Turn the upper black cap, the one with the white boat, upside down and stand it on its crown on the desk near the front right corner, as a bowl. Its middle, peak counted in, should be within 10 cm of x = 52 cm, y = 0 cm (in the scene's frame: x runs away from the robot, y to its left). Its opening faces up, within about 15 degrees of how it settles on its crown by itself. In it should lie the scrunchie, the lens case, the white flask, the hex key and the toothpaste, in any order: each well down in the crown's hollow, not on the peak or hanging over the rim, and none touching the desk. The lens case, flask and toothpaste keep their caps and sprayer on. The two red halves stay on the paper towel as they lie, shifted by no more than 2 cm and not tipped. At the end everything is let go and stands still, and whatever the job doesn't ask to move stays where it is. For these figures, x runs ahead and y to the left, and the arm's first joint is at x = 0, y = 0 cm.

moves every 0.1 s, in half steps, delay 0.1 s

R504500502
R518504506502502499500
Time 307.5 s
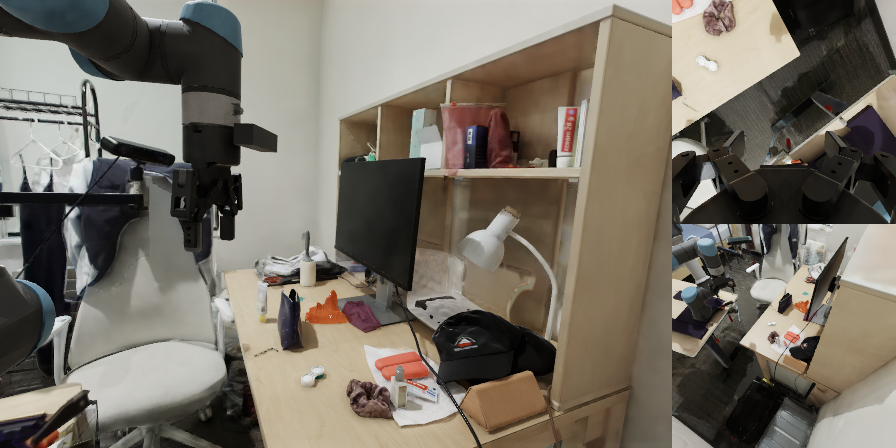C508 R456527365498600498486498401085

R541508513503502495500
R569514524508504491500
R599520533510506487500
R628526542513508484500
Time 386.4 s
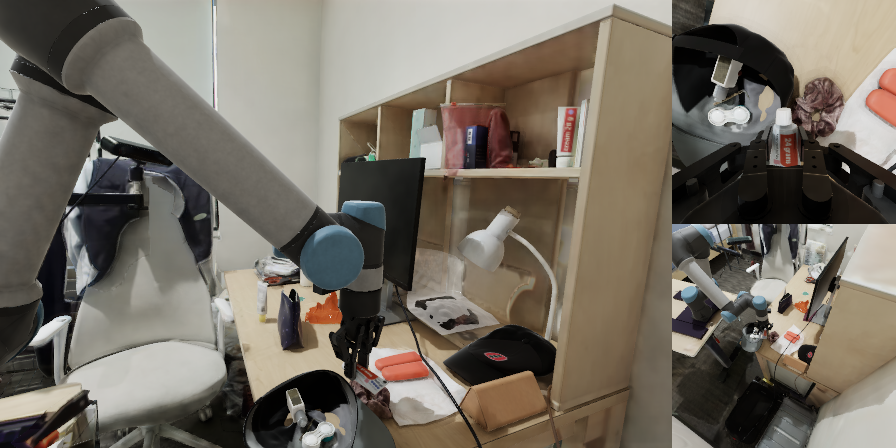C508 R508589390499600500572501569027

R341502423502558499490
R353504431502552499490
R380506446502542499490
R417504465500528500490
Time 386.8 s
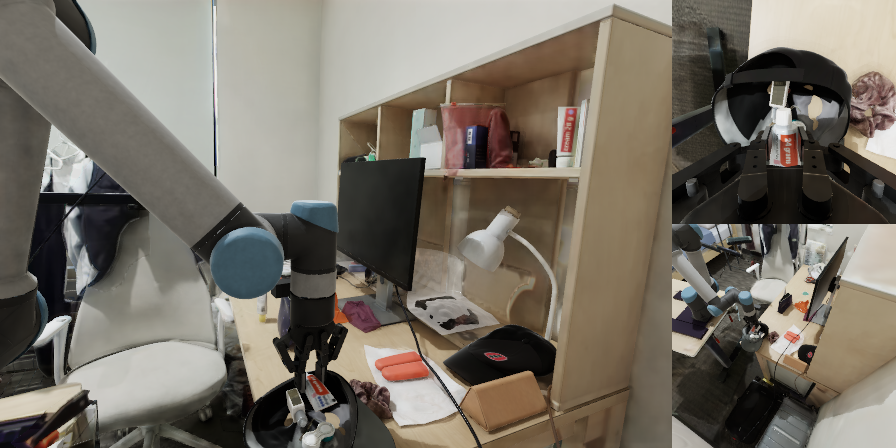C508 R489589380499600500587501549027

R449502479500518500490
R474500490499510498490
R488498495
R495498497
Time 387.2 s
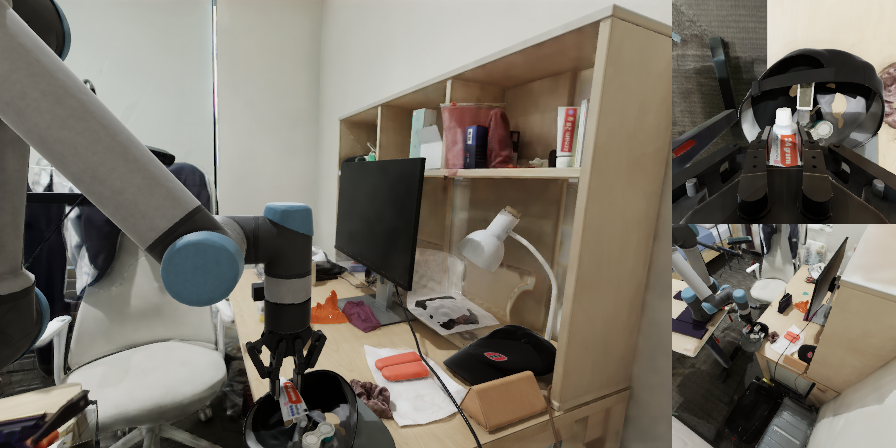C508 R481590377499600500591501541027

hold
hold
hold
hold
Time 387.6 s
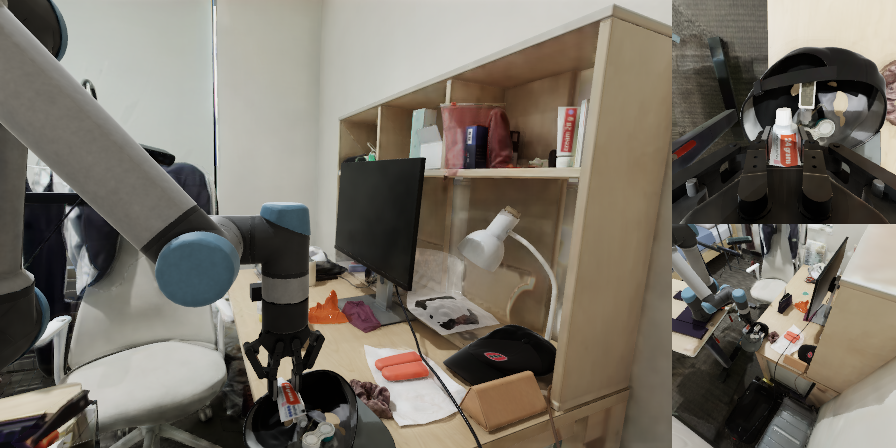C508 R480589376500600500592500540027

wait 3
R498530507
R489584515
R483612517
R483600514
R485572510
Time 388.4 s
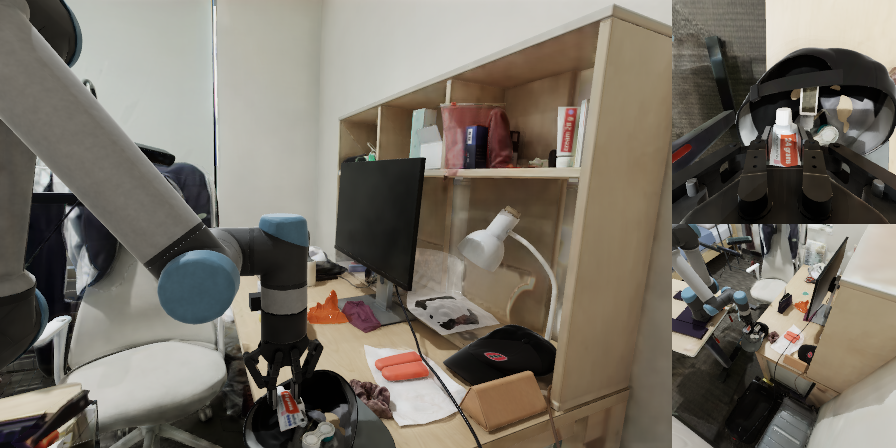C508 R480596378501600500592500540027

R488544505
R494524502
R496512501
R497508500
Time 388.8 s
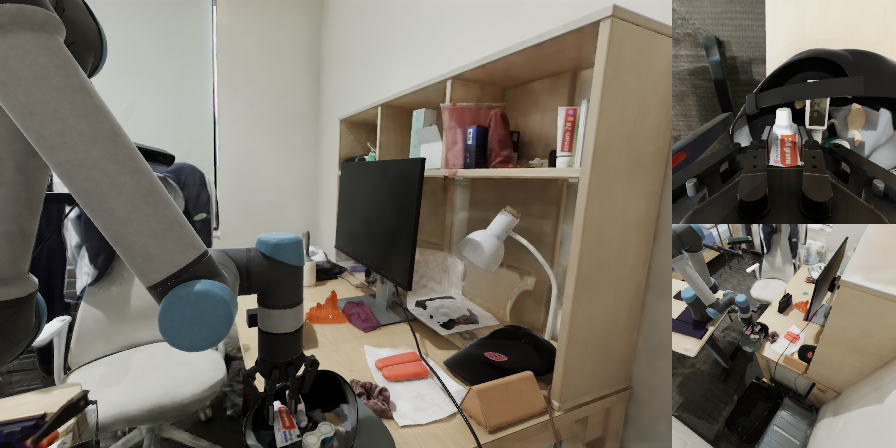C508 R479602379501600500592500540027

R497504500
hold
hold
hold
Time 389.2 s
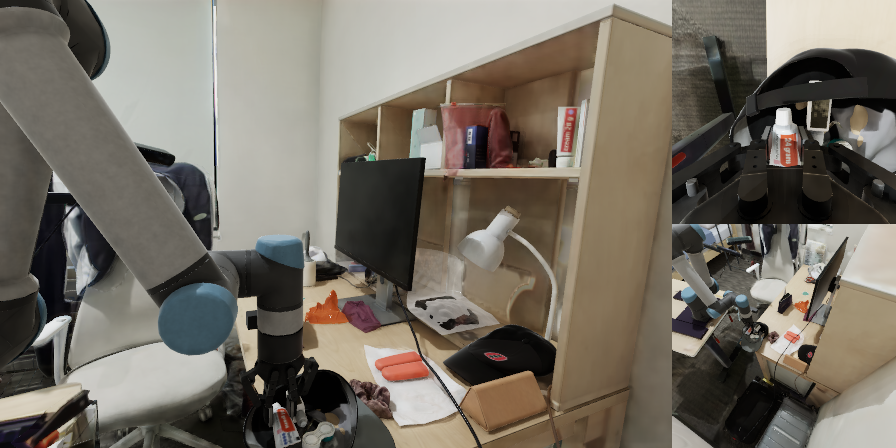C508 R478603379500600500592500540027

R500504500
R498508501
R498510501501500502514
R498508501500500500509
R498506501500500500509
R500502500500500500509
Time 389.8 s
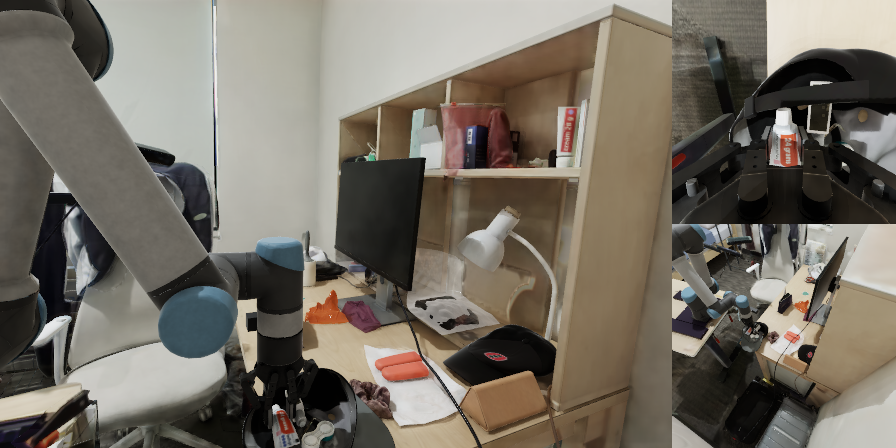C508 R478604379500600500592500540027

R500498500500500500509
R502494499
R503482497
R506470495
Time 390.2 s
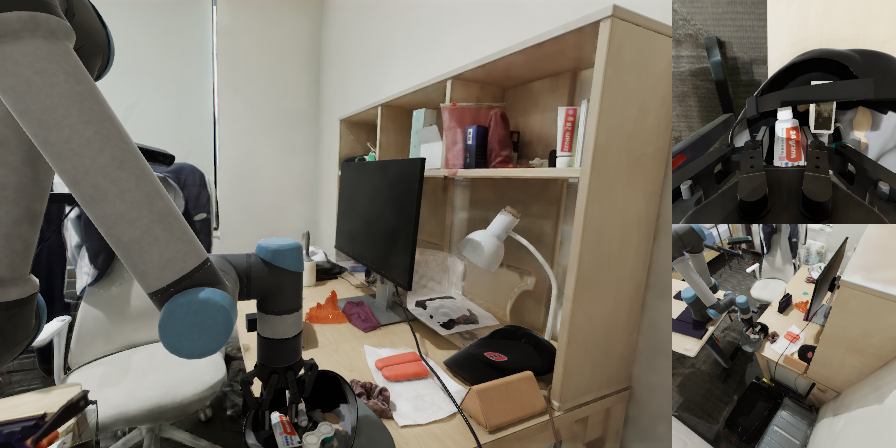C508 R478605379500600500592500540036

R509460495
R512452493
R512458495
R513456494502500499519
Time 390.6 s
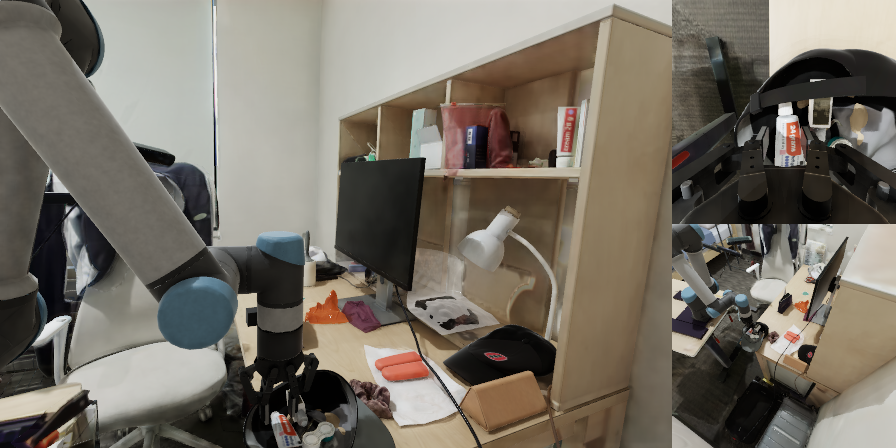C508 R478601378499600500592501540036

R513454494502500499519
R512456495502500499519
R509466495502500499519
R507474496500500497510
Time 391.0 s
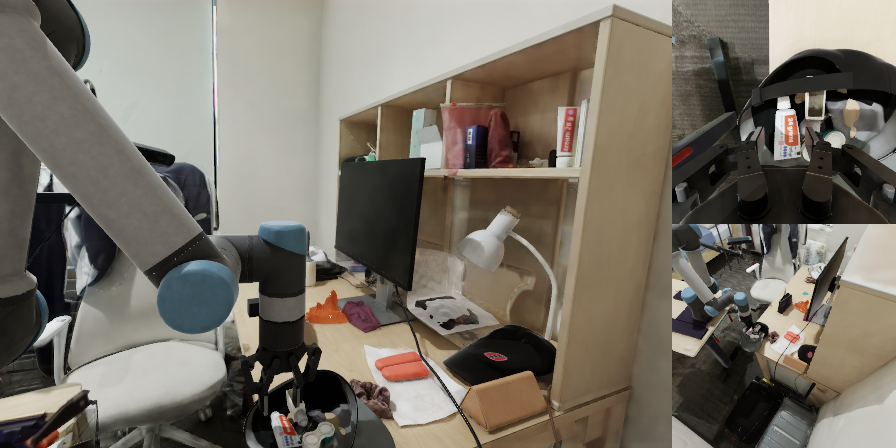C508 R479597378499600500592501540050

R506484498
R507488499
R507492499
R506492498
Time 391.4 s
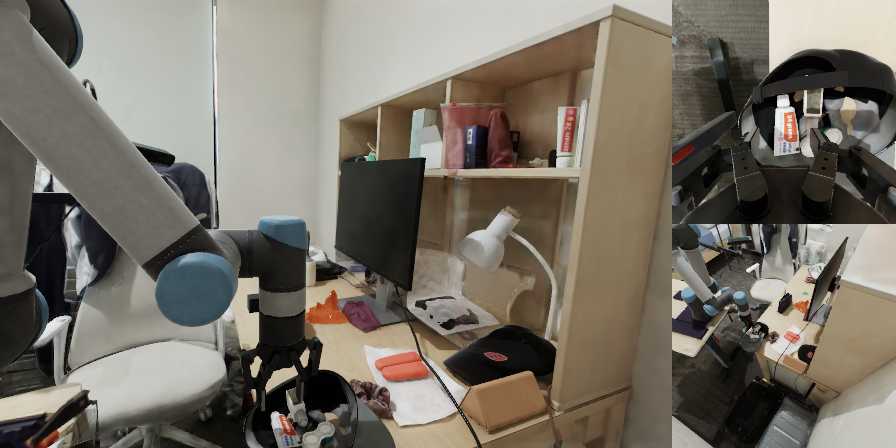C508 R479595377500600500592500540055

R504494499
R504494499
hold
hold
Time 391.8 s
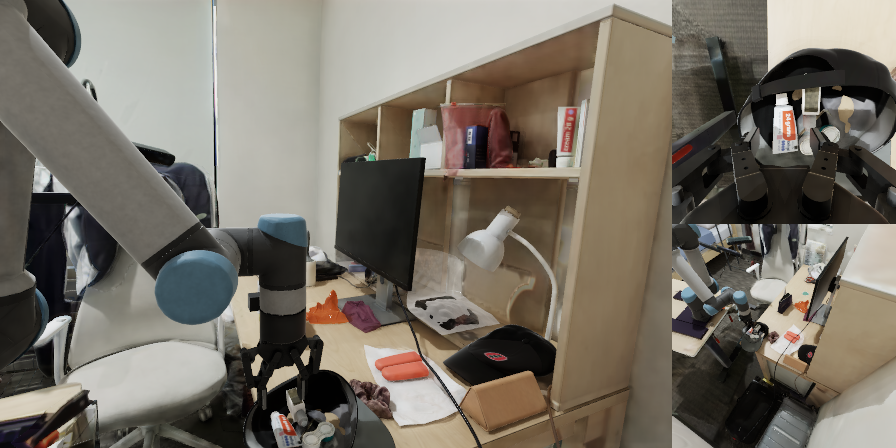C508 R480594377500600500592500540055

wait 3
R501502502500498503500
R508500504500490503500
R519498508500482503500
R533496512500470500500
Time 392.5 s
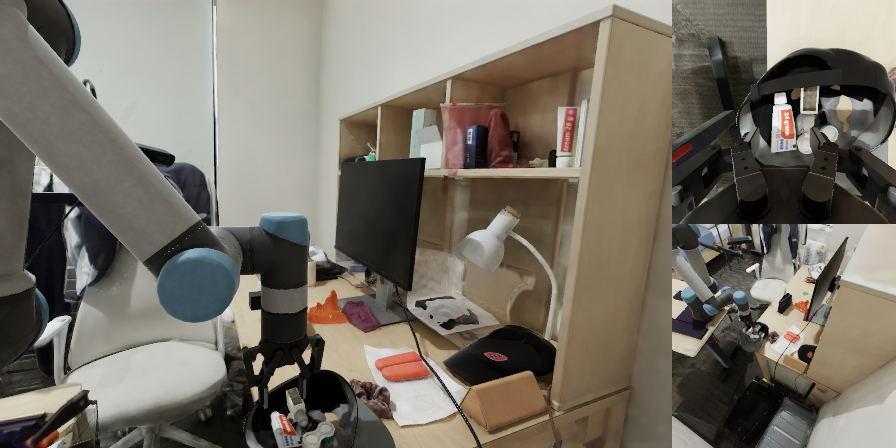C508 R480594377500600500591500541055

R546494519500458500500
R560492526500446500500
R572492531500436500500
R582490534500428500500
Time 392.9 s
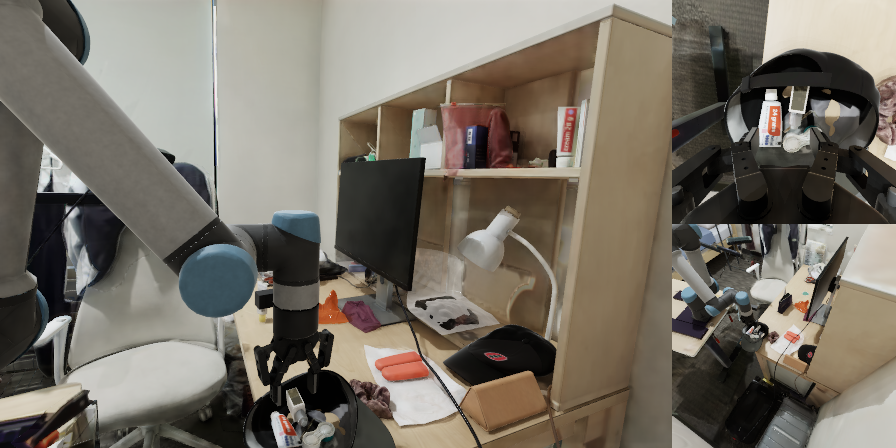C508 R486593379500600500584500555055

R589490539500420500500
R594490542500414500500
R598490544500410500500
R599490545498408501500
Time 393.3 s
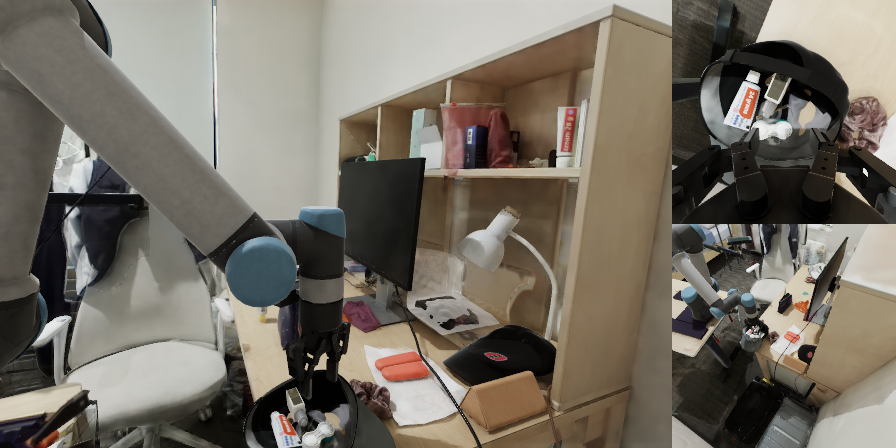C508 R496591383500600500562500578055

R598492547498408501500
R595494546498408501500
R589494546500410500500
R585496544501416502500
